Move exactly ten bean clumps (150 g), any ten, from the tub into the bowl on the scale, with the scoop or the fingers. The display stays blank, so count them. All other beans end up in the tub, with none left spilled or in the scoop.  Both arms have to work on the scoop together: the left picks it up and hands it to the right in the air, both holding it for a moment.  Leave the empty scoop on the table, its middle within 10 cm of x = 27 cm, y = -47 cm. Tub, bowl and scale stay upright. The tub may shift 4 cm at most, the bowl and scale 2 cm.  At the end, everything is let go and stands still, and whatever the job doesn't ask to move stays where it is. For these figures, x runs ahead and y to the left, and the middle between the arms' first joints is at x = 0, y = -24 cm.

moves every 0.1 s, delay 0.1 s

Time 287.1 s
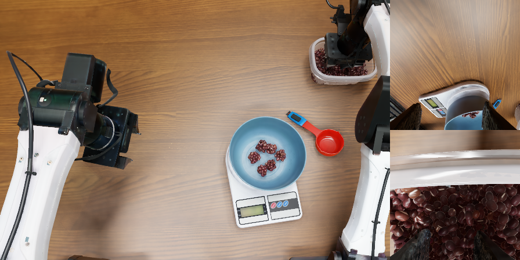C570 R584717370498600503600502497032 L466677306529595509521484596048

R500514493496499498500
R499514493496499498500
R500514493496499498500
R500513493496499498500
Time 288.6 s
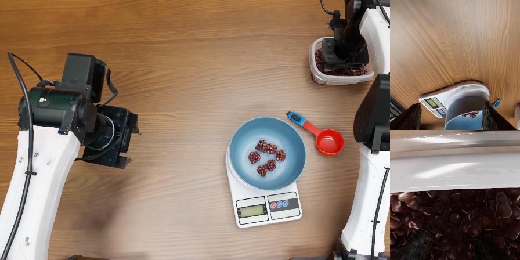C570 R584720369499600500600501498032 L466677306529595509521484596048

R501500501500500499488
R501500501500500500488
R501500501501500500484
R503499501501500500489
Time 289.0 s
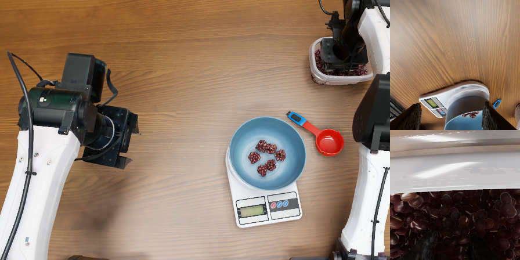C570 R583721369499600499600501499019 L466677306529595509521484596048

R503499500500500500492
R502500500500500500492
R503486506504500499492
R503471510507500499490
R503458510511500499490
R501445510514500499490
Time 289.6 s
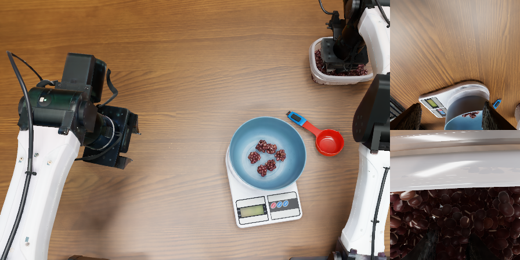C570 R584720369501600499600499498019 L466677306529595509521484596048

R496435502517500501490
R491427497519500502490
R489438498516499503490
R489455502512499503490
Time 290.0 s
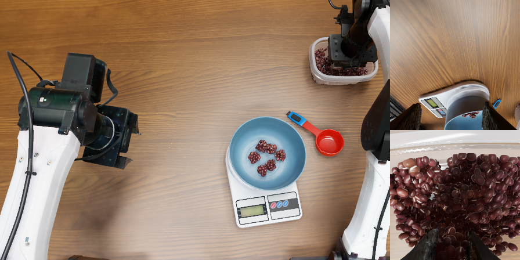C570 R585707367503599510600497498019 L466677306529595509521484596048

R490472504508499503490
R489479502506499504490
R490477504506499504490
R490477504507499504490
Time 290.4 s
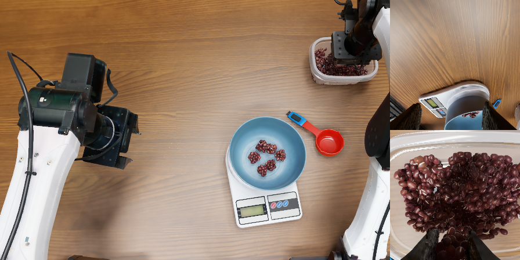C570 R585706367503599511600497498019 L466677306529595509521484596048

R491477505507499503490
R491480504506499503490
R493488502503499502490
R496498501
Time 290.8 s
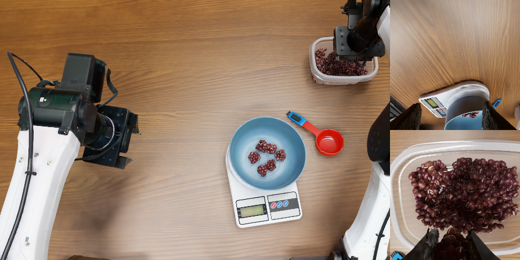C570 R584700368501599517600499498019 L466677306529595509521484596048

R498502501
R498502501
R499502500
R499502500
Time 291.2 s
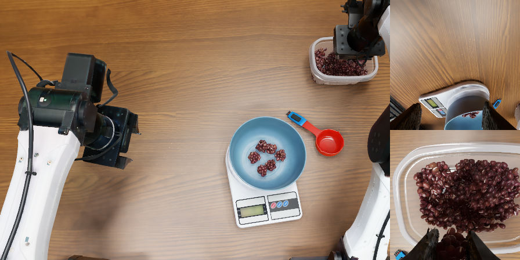C570 R583700368500599517600500498019 L466677306529595509521484596048

hold
hold
hold
R501502500
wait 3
R491498489499497500490
R482495478498493499490
R474491468497490499490
R472482468500488499490
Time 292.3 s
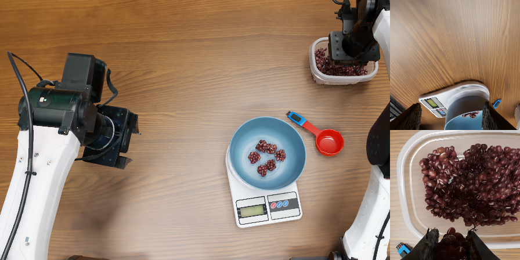C570 R578702361499599511600500502019 L466677306529595509521484596048

R474478469501487498490
R475480468500487498490
R475484467499487498490
R475486464498487498490
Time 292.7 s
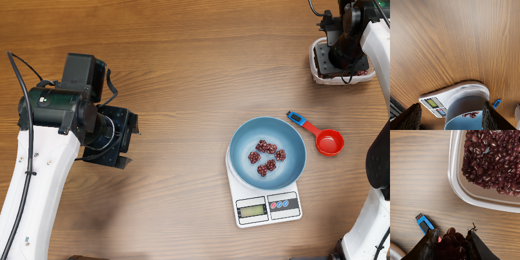C570 R569696352498599511599500515019 L466677306529595509521484596048

R476487463498487498490
R476487463498487498490
R476488463498486498490
R476489463498486498490
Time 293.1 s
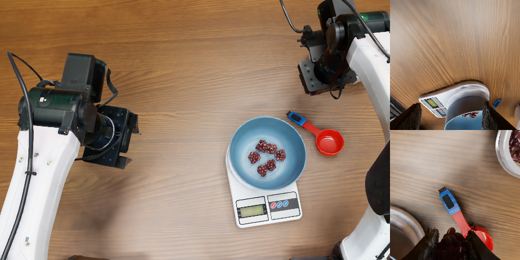C570 R559693341498600507596500528019 L466677306529595509521484596048

R477492463498486498490
R477493463498487498490
R477495463497486498490
R477497463497486498490
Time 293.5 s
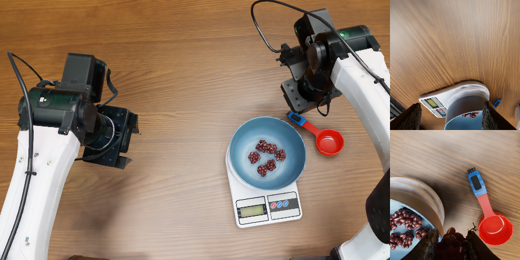C570 R549690329498600504591500541019 L466677306529595509521484596048

R478501463497485498490
R478505463497485498490
R480513465498490498490
R482521468499494498490
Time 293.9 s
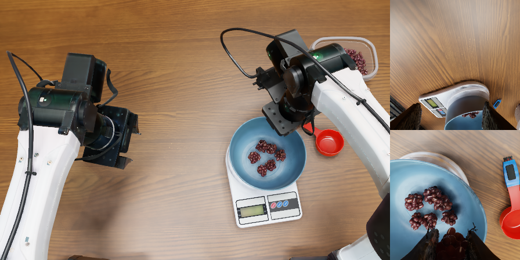C570 R540692317499600499584501555019 L466677306529595509521484596048

R485527473
R487530475
R489531475
R489531475501503499490
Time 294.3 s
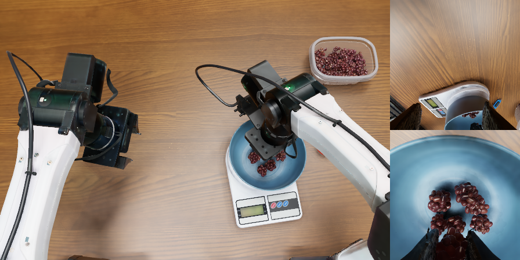C570 R533703309499600499581501558019 L466677306529595509521484596048

R495520483501503499490
R501509490501503499490
R503502497501503499490
R504501498
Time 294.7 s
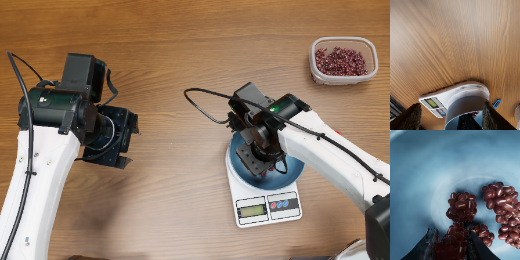C570 R531708305500600498582501557019 L466677306529595509521484596048

R504501498
R504501498
R504499498502500500514
R503495499502500500514
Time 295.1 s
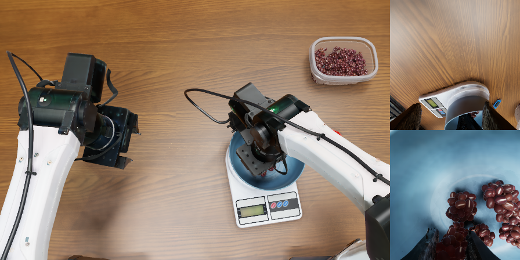C570 R531708305500600498583501556022 L466677306529595509521484596048

R508486508501500500510
R514479516
R517470525
R516466531503498501500
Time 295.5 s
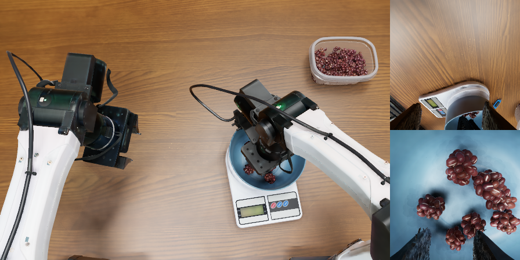C570 R535703307500600498584501554031 L466677306529595509521484596048

R518469531503497501500
R520473532502497500500
R524483534502502500500
R526491536503506500500
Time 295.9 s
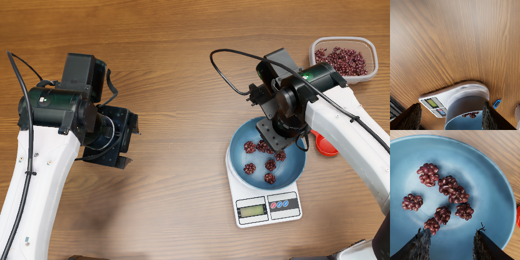C570 R541692316499600501585501552031 L466677306529595509521484596048

R528497536503508500500
R529500536503509500500
R530502536502509500500
R530503537503510500500
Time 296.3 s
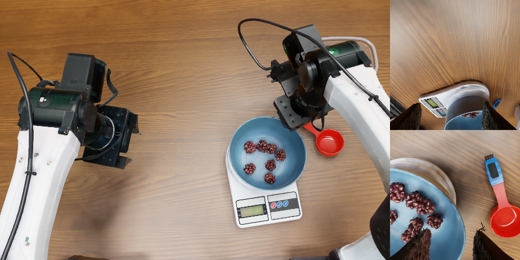C570 R550692326499600503591500541031 L466677306529595509521484596048

R530504537504509500500
R531505536504509500500
R533506535503508500500
R534507535503508500500
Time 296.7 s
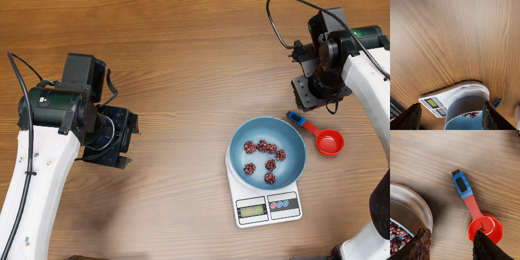C570 R560693337499600507596499529031 L466677306529595509521484596048

R534508534503508501500
R533508534503508501500
R533508534503507501500
R533508534503507501500
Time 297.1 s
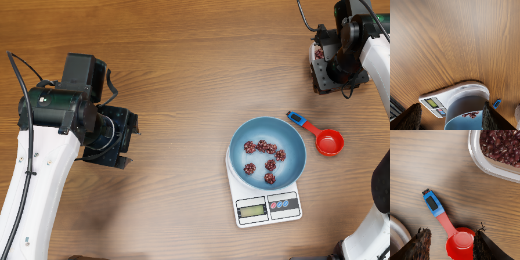C570 R571695347499599511598499518031 L466677306529595509521484596048

R533509533503507501500
R533509533503508501500
R531509531503507501500
R528509528502507501500
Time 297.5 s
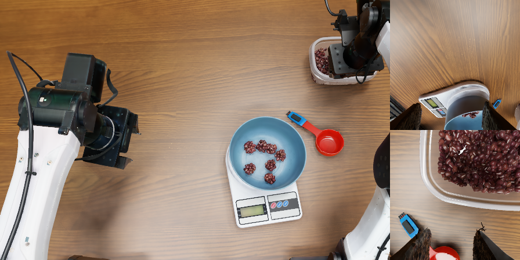C570 R581697357501599514600498509031 L466677306529595509521484596048

R523508523502506502500
R515506515501504502500
R513506512500504502500
R512505512500504502500
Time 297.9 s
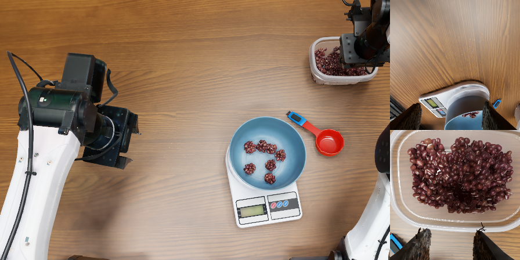C570 R587698362501599516600498504031 L466677306529595509521484596048

R512507512500504502500
R512508510500504502500
R510508509500503502500
R510507508500503502500
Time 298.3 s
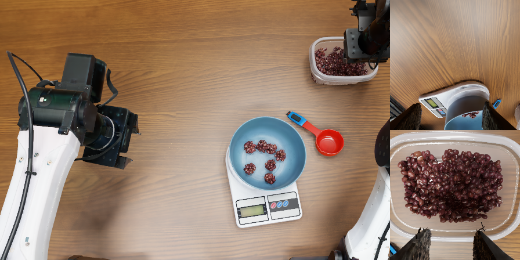C570 R589698365502599517600498501031 L466677306529595509521484596048

R510507508499503502500
R510507508499503502500
R508507507500503502500
R506507504500502502500
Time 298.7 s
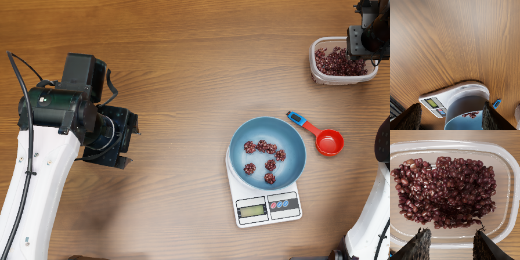C570 R591699367502598517600498499031 L466677306529595509521484596048

R505506503
R504506503
R504506503
R504506503
R503505503
R502504503
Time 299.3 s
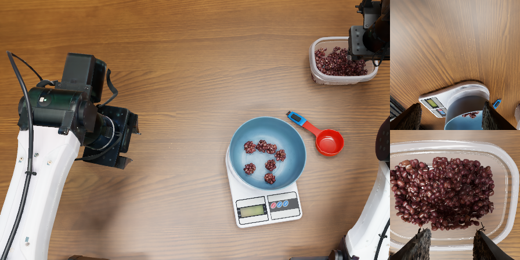C570 R592700367501599516600499498031 L466677306529595509521484596048

R500500503
R500498502
hold
hold
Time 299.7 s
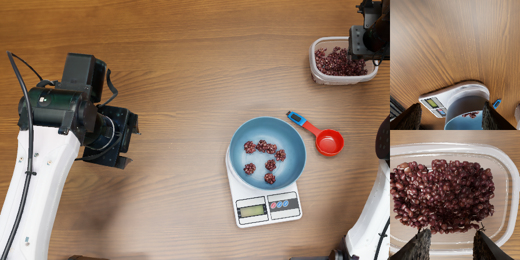C570 R592700368501599517600500498031 L466677306529595509521484596048

hold
R499511505497507501500
R498521509494515502500
R496532509491521502500
R495535508490523502500
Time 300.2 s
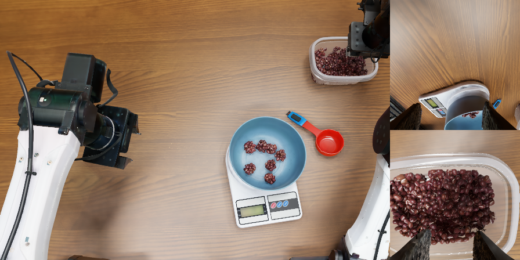C570 R593705371500599513599502487031 L466677306529595509521484596048

R495522505494517501500
R495515502496510499500
R496511498496505499500
R497513496495502498500
